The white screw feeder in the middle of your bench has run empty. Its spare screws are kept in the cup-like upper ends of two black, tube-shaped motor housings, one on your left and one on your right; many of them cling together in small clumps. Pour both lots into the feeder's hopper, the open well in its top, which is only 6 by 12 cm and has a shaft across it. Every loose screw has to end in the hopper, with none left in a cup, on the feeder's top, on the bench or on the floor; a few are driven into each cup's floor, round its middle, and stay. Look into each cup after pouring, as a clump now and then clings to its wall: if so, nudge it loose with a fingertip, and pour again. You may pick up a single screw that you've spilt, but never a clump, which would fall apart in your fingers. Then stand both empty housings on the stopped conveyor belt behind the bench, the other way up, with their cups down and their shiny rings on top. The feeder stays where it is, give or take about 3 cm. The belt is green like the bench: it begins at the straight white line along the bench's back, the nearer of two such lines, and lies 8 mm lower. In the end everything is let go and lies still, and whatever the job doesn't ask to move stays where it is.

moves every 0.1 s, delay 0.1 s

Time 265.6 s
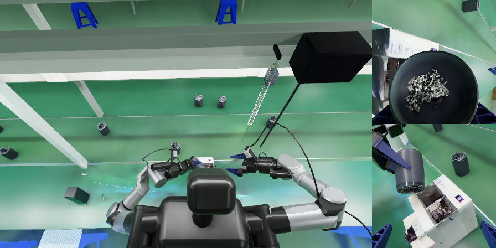C557 R553771361412538528541534585102e633705289 L513782361573555542553417516069e417767291

L546504490491500492490
L530504494493499495490
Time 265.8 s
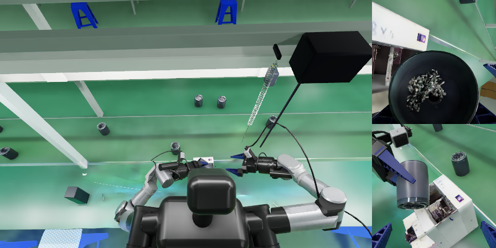C557 R553771361412538528541534585102e633705289 L524783359576553538548415522069e425771293

L519502496496500497490
L508501500
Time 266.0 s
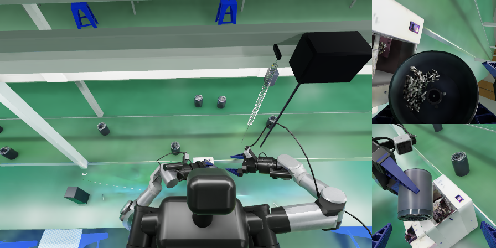C557 R553771361412538528541534585102e633705289 L529784358578552536545415526069e430773294

L503499500
hold
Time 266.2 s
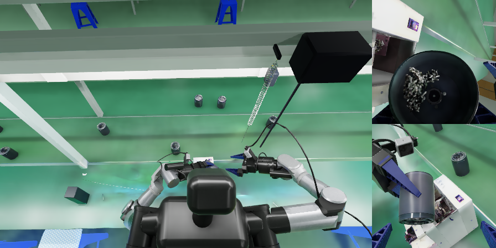C557 R553771361412538528541534585102e633705289 L530784358578552536545415527069e431773294

L501498501
L501498501
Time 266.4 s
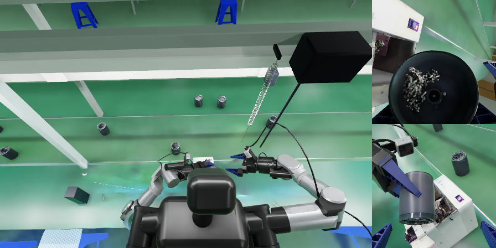C557 R553771361412538528541534585102e633705289 L530784358578552536544415527069e431773294

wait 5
L499500500498499498490
L499500501497499496490
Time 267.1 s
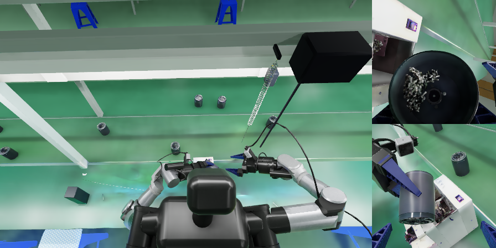C557 R553771361412538528541534585102e633705289 L531784358578551536544414527069e431774294

L497502502494497493490
L496502503492496490490
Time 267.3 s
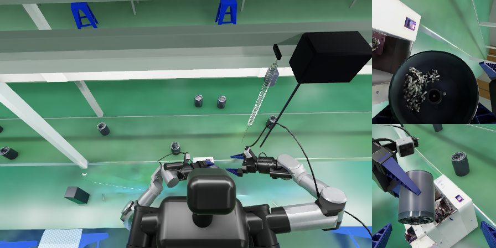C557 R553771361412538528541534585102e633705289 L531783358580549535540413530069e430774293

L495503504489495487490
L494503505488494485490
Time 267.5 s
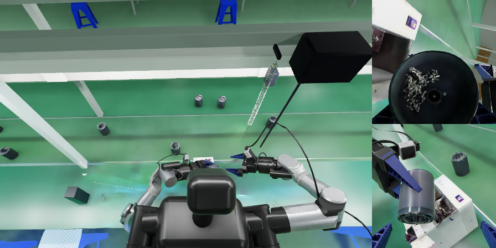C557 R553771361412538528541534585102e633705289 L530783358583543535531412536069e430775290

L493503506488493484490
L493503505488494485490
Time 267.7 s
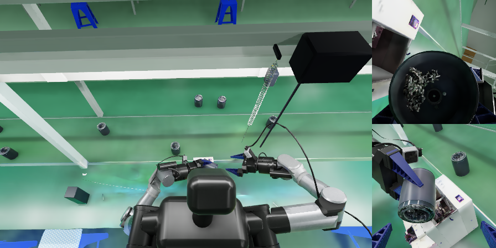C557 R553771361412538528541534585102e633705289 L529783359587536535519412544069e431775286

L493503504489495486490
L493502504490495487490
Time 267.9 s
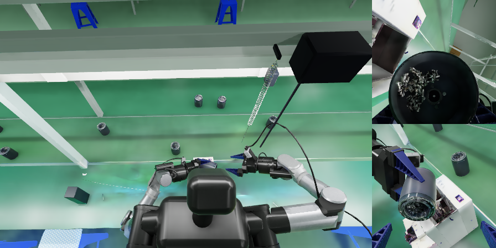C557 R553771361412538528541534585102e633705289 L528783360589528536507414551069e431776282

L493502504491496488490
L494501504492498489490
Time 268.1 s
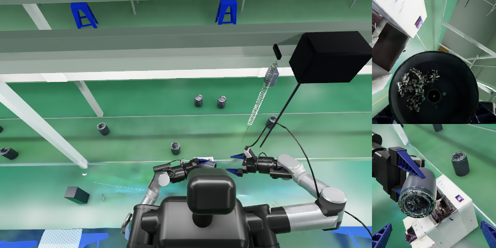C557 R553771361412538528541534585102e633705289 L527782361591522537497418557069e432777280

L494501503493498490490
L494501502493498490490
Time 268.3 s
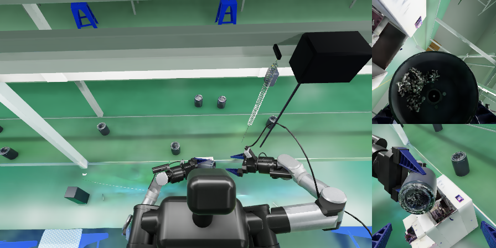C557 R553771361412538528541534585102e633705289 L526782362592516537489421560069e434777278

L493501502492498489490e500500495
L493501503492498490490e498500498
